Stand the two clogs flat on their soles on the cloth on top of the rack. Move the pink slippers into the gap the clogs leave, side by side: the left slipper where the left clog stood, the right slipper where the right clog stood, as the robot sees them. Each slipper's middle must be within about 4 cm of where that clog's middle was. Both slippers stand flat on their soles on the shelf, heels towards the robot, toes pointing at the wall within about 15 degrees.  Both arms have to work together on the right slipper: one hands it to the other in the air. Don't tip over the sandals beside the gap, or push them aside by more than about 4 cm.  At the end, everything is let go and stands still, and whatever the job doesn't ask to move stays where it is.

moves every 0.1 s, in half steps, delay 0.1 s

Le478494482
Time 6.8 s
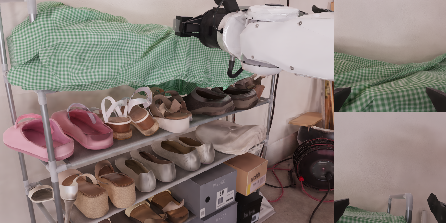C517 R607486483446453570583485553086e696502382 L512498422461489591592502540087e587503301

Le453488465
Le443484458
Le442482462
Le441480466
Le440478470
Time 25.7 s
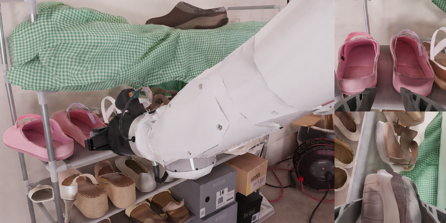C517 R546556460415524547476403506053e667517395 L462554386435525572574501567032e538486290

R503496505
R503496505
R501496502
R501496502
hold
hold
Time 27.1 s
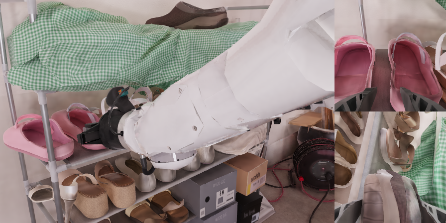C517 R560554453412523541476403503053e683511393 L454556398434525571573501568032e534493299

R602490450501486502490 L467514541497500497500
R607492455503484503490 L471518534495500495500
R613496461505482505490 L471518532495500495500
R616496466504480507490 L472518530496498493500
R619500471507480506490 L477516525495498495500
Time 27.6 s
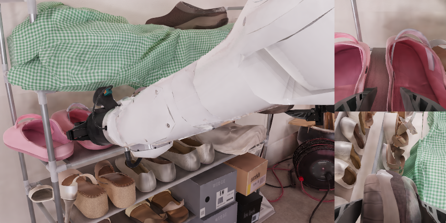C517 R587550442405516528483402497053e705496393 L446560407435531570573500568032e530498308

R621504473507480506490 L480514522497500495500
R619498473506480510490 L491510512499500498467
R618494475508480510490 L495502503500500500467
R593470483511484515490 L502502501500500500481
R572450492513486522490 L502502499500500500495
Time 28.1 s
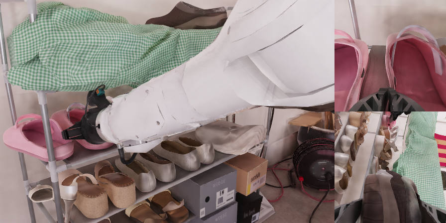C517 R616543435400499510500401485053e716481400 L443561410436532569573500568005e529499312

R536422503515492529490 L502502501500500500495
R511410513517496531490 L502502501500500500495
R490396516516498535490 L509496490
R480396522514500533490 L517490482
R465392530512502526490 L521488476
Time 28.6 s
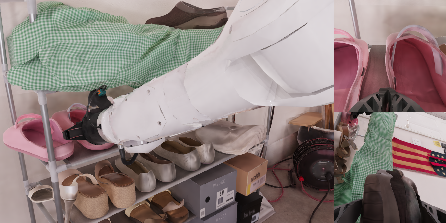C517 R618521437404472505526407474053e717478402 L445561408435533569573500568005e529499311

R454392535509502521490 L518482480
R438398542505504512490 L509484490
R428406545503506505490 L500488500
R420412547501506498490 L497490503
R415420550498506493490 L497492503
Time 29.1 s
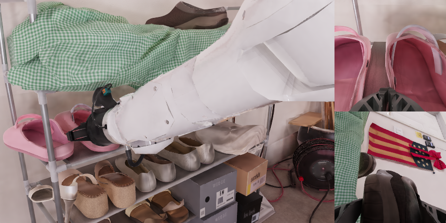C517 R601497449407465509531410470053e716478406 L448560405436534569573500568005e530496306

R412428552495508488490 L497492503
R410434551491510485490 L498492501
R409444549486510482490 L498492501
R408452551485510479490 L498496501
R413468550481512477490
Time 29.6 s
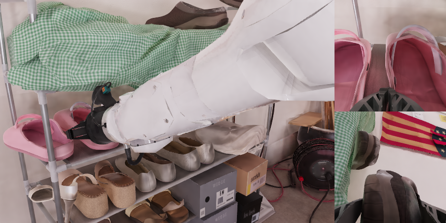C517 R578485463404484521511403479053e709485415 L447559405436533569573500568005e530496306

R413476548478514474490
R414484544476514471490
R417484542478512474490
R435492535482508481490
R451502531489506487490
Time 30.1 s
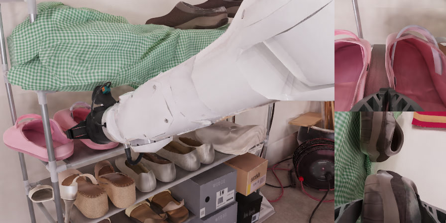C517 R558483474407514533485401500053e693496429 L447559405436533569573500568005e530496306

R471520524494504492490
R483528516
R494530509
R498526506
R499514502
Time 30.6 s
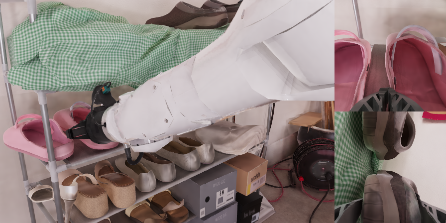C517 R554488477408518534482402503053e686499432 L447559405436533569573500568005e530496306

R499508502
R499504502
hold
hold
hold
hold
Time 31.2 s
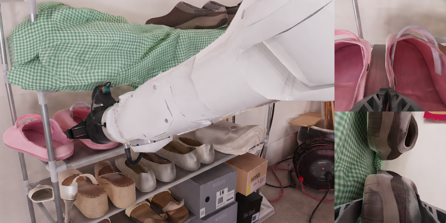C517 R554489477408518534482402503053e686499432 L447559405436533569573500568005e530496306

hold
hold
hold
R500500500500500500517 L509500488
R500500500500500500517 L518498478
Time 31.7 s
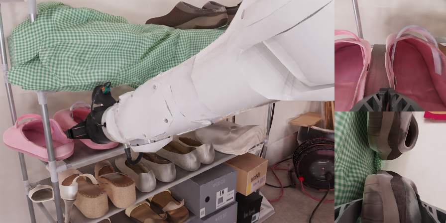C517 R554489477408518534482402503055e686499432 L448559404436532569573500568005e531495304

R500500500501500498514 L539496452498502499495
L554492435500504500495
R514498495 L568494421
R525496490 L573494418500504500495
R553492481 L574492416500506500495
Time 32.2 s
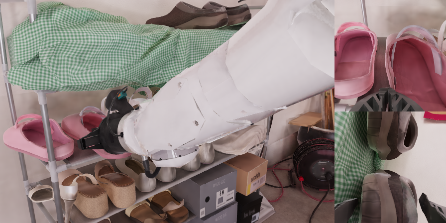C517 R556489477408519534481402503068e690497430 L461558387437532570574500567005e536486292

R575488472 L574492416
R583500468501500502500 L579492417498510499495
R581512467503502505500 L585492421500516500495
R566554468504502509486 L588492426500524500495
R552582468506504516486 L590492430502528501495
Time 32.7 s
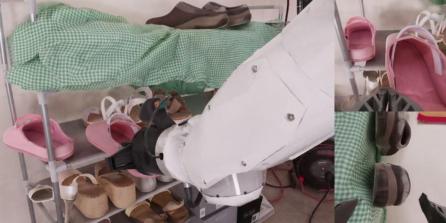C517 R575488469407510535488401498063e707488418 L482555366446532578582500557005e545471279

R548614473504506517492 L593490444501532502495
R547620471503508519500 L597494453499534502495
R550622467500512515500 L600492491498536499495e539484485
R553618462499514512500 L600492522498536499495e544498489
R557610457498518508500 L586486558502532501495
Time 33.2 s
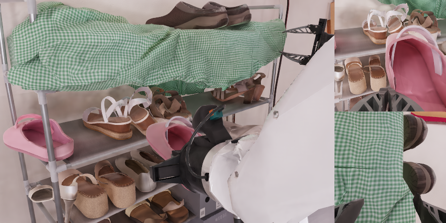C517 R587514462410491542506400492056e710490400 L507553361472531591596500529005e551464275

R560610452495522503500 L581488577500530500495
R560598445494524498500 L581488587500530500495
R560594443493528494500 L582486590500530500495e496522507
R561588439489528493500 L580488589500530500495e496528509
R564586438489528493500 L580486589501530498495
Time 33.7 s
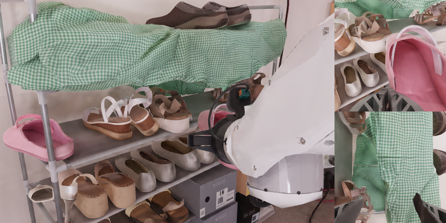C517 R604539447424494564504400495056e706492381 L530551383500533595600501499005e549469277

R558580443491526494500 L582486591501528498495
R551574447491524494500 L583486594502526501495
R536552464493518494500 L581488595502522501495
R525534475495510497500 L578488597500518500495
R513516491497506497500 L579488601500512500495
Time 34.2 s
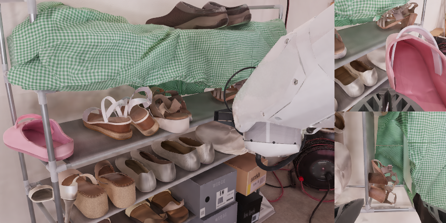C517 R614551438434499575501400499056e702492371 L548550404518534592598500481005e546480283

R505510497 L578488605502508499495
L578488607502506499495
L573490608
L574490606
L572494605502498499495
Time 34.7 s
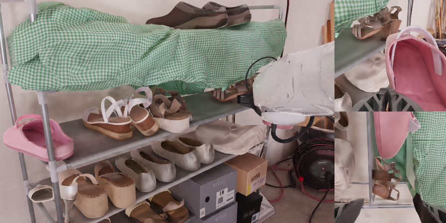C517 R614552438435501576499400500056e702492370 L567549431522533592597501477005e551500298

L572498603
L574498604e534562592
L567500594500500500495e529548588
L560498586
L542502561498498501495
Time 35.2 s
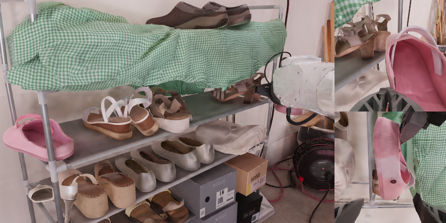C517 R614553438435501576499400500056e702492370 L584548456521533592598500478005e560514317

L525502538
L511502515
L503500503
hold
hold
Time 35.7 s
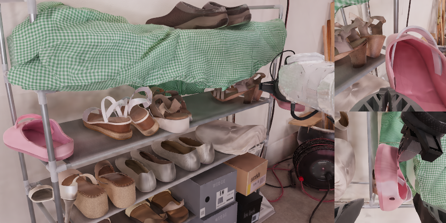C517 R614553438435501576499400500056e701493369 L588549461520534592598500479005e563517324

R489498503499502502500
R480498507
R458496520501508502500
R442494531501512502500
R446494532501512504500
R461498531501508502500
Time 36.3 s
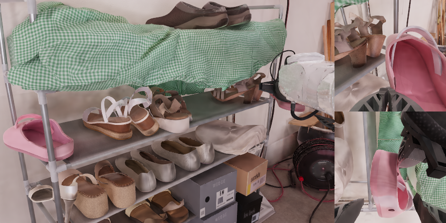C517 R605552443441500581501400501056e695498369 L588549461520534592598501479005e563517324

R471500532500506500500
R474500535500506500500
R477498531502506501500
R483498527
R490502514501502498460
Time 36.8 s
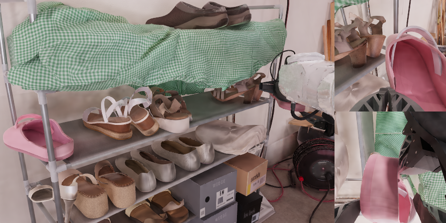C517 R598552450446500584501400501049e689503370 L588548461520534592598501479005e563517324

R497500505501500498460
R500500500502500501460
R498496501502498501470
R498496501502498501471
R498496501502498501471
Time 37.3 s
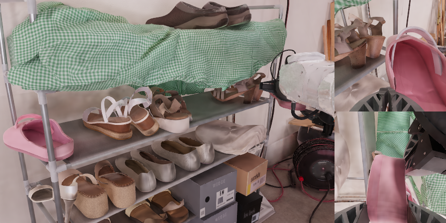C517 R599553450446501584500400501030e688504370 L588548461520533592598501479005e563517324

R498496501
R498496501
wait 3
L500502500500500500519
L500502500500500500519
L500502500500500500515
R502504501
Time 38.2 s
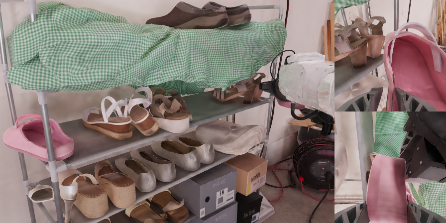C517 R598552451445499584501400500030e688504370 L588548461520533592598501479022e563517323

R502504501 L499492489
L496486476
L490470450
L482456433
R503502495500494500490 L471458420
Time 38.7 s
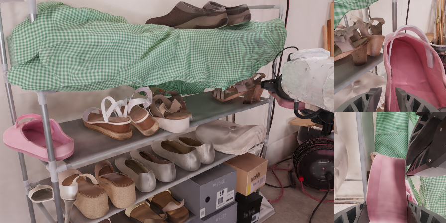C517 R598552451445500584501400500030e690503372 L586544452520534592598501478022e560512314

R505502489500486500490 L460466417502496499500
R512504478500468500490 L438490412502492499500
R516504469500454500490 L422504410502490499500
R520506464503444497490 L414516408502488501500
R512504460502438499490 L416516410504488501500
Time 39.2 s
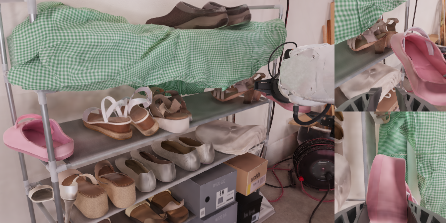C517 R600553444421500562501400501030e699499381 L570542429514531594599500485022e553498294

R504508478501442496490 L416520408502490501500
R495508497501446496490 L413520407500488500500
R473508534501452496490 L410520410500486500500
R458512566502458494490 L409520414500484500500e474432473
R444506589503468495490 L405518420499482502507e479442478
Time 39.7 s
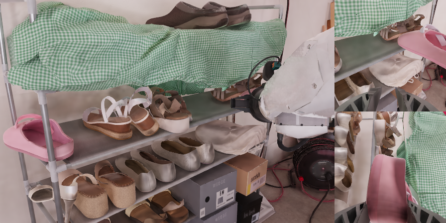C517 R594555448401503516497400502030e702497404 L545546405502529596600499499024e547479282

R439508598504474493490 L404516425498480501507
R438506589502482492490 L398512430498476499500
R440504581500490492490 L397510434500474500500
R438502571498496491490 L396508438499472502500
R438500573501498490490 L395506442499470502500
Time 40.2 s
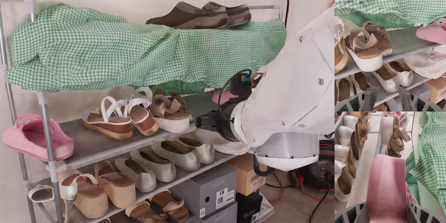C517 R579557468401512503488401500030e688504420 L519548388480529594598499521028e546470278

R437498566500498492490 L394504446499470502500
R437500566500500492490 L395504444500470500500
R452504550500502494490 L394504446500470500500
R467506533 L394504446498470501500
R483516516 L389504457499470502500
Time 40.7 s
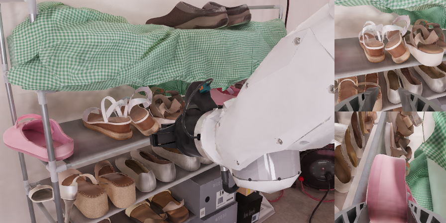C517 R567558480402517503483402500030e678506427 L495549376458529586589499545028e548470278

R489514512 L387506466499470502500
R494510507 L388512494499470502500
R495502503 L390514517499472502500
L408514544499478502500
L419518556499482502500
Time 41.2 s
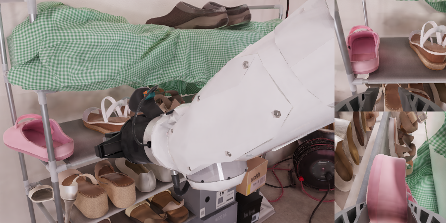C517 R566560481402518503482402500030e674507429 L467553375437530572575501566028e544478283

L447512546502488501500
L464506528502492501500
L485506511
L495502503
hold
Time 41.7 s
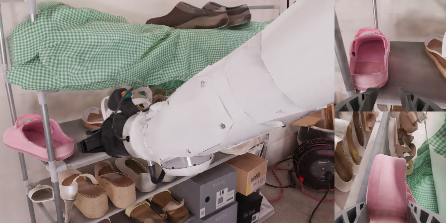C517 R566560481402517503483402500030e674507429 L459555382433529568571500570028e540486289

hold
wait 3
R500500500501500498522 L490500508
R500500500501500498522 L479502515
R502500501500498500518 L460504533498500501500
L445506546
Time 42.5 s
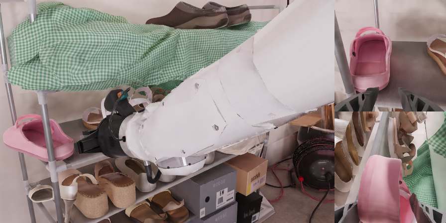C517 R565559481401517502483401501050e675507428 L455556385432530567571501571028e538488292

R515502498 L445506546498500499500
R526500494 L456510536
R550494492 L465514530497500497500
R563490489 L466514526495500495500
R571490488500502500500 L469514525495500495500
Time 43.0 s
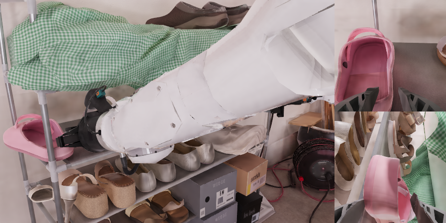C517 R574559480402518502482402500050e682504426 L444559395433533567571501571028e532494302

R570488485500506500500 L471514525495500495500
R585480483501512502500 L476514523
R599474476500516506500 L479512517497500495500
R608474472500520506500 L490508508499500498470
R608474472500522506500 L495498503500500500470
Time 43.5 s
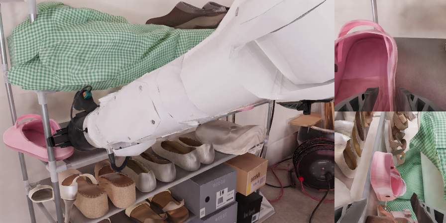C517 R597553476402513515487401502050e699496419 L438562399434537565571501571016e529496308

R600476472501518504500 L500500500500500500483
R589478474501516504500 L502500501500500500495
R560484483499512504500
R538492487499508502500
R517492496 L506494502
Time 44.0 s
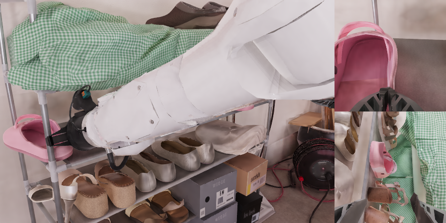C517 R615548472405509529491400502050e711485411 L438562399434537565570500571004e529496308

R507498498 L513488505
L516486508
L514482508
L507484506
L501488504
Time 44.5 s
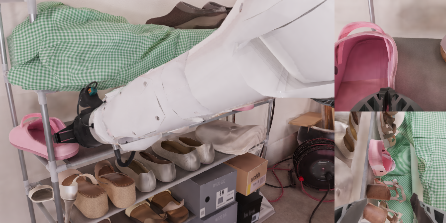C517 R616548471405509529491400502050e712484411 L442560400434538565571501571004e529496306

L497492503
L495492503
L495492503
L495492503
L498494501
L498496501
hold
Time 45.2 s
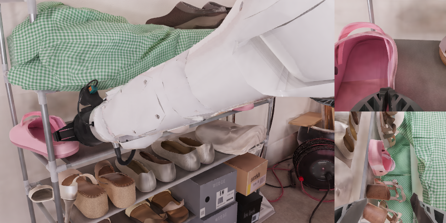C517 R616548471405509529491400502050e712484411 L442560400434538565571501571004e529495306

hold
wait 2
L515500498
L528498495
L547500494499504502496
L554498491
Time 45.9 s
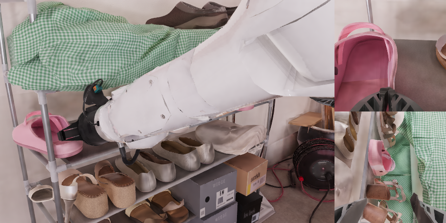C517 R616548471405509529491400502050e712484411 L446559400434537566571501571004e531494302

L564500475498504501496
L571496465500506500496
L582498445500508500496
L586496431500510500496
L589498426498512499496
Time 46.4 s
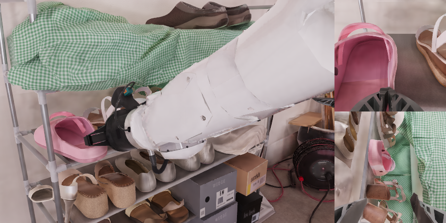C517 R616548471405509529491400502050e712484411 L465558388437536569574502567004e538486291

L591496429498512499496
L596494432502516501496
L601494431504522501496
L601496431504526501496
L602496434503528503496
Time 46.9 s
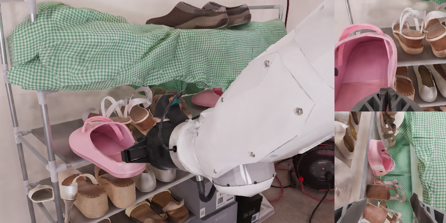C517 R616548471405509529491400502050e712484411 L489555371450533580585501553004e546472279

L605496445501530502496
L607498453500534500496
L605496486498536499496
L605498511496538501496e525488490
L602494545496538501496e522500493
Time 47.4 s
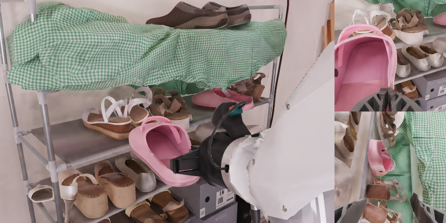C517 R616548471405509529491400502050e712484411 L517554365478532592597503522004e549463275

L588494560492534500496
L583492577492536498496
L584494584492534498496
L582494591494530498496e482534514
L578492599494524498496e483546518
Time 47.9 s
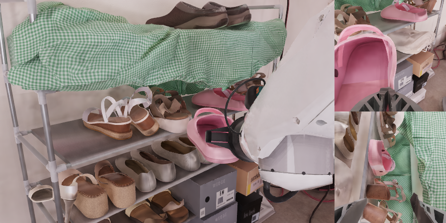C517 R616548471405509529491400502050e712484411 L538554384506540591600503492004e547467277

L569494609498514499496
L563494616
L550496618502490499496
L539496620505480497496
L533496620507474498496
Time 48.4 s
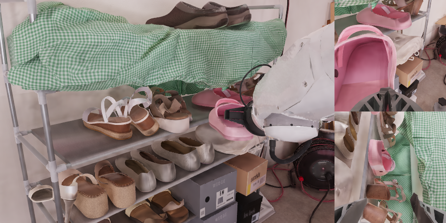C517 R616548471405509529491400502050e712484411 L551554412505541591600503493004e551486286

L523500618507470498496
L514504605505470497496
L509506593505472497496
L501508585503472497496
L497510582499472496496
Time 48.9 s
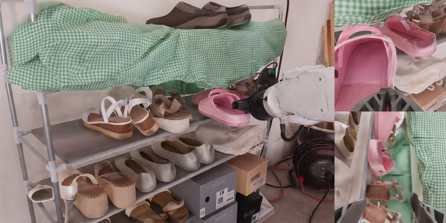C517 R616548471405509529491400502050e712484411 L553555438480537591598501521004e567507304

L490508580499472496496
L490506580499472496496
L487506573498476493496
L489504567498480491496
L482500560499482489496
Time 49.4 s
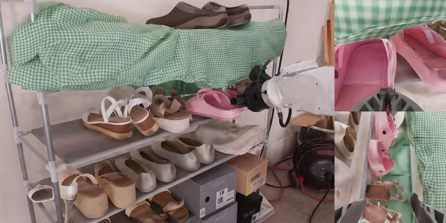C517 R616548471405509529491400502050e712484411 L549556458461540583590496543004e579516326

L482496555497484489496
L482498547497486489496
L485500544497488489496
L489512526497494495496
L494514515e487504517
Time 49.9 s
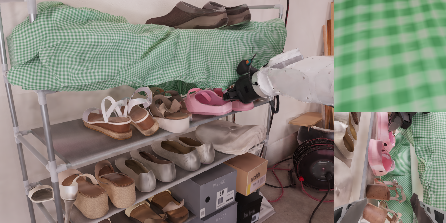C517 R616548471405509529491400502050e712484411 L544555469456544578584489554004e583518340

L499514504
L503504503
L504504499
L504504499
L504504499
L504504499
L504502499
L504502499
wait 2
L502502501500500500520
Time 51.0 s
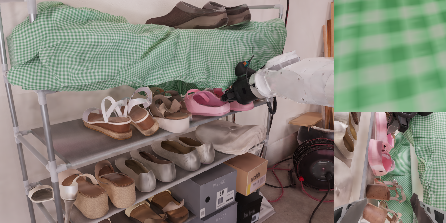C517 R616548471405509529491400502050e712484411 L544557469456544578584490554004e582518342

L502502501500500500520
L500500500500500500515
hold
L504488491502502501500
L511480480505504503500
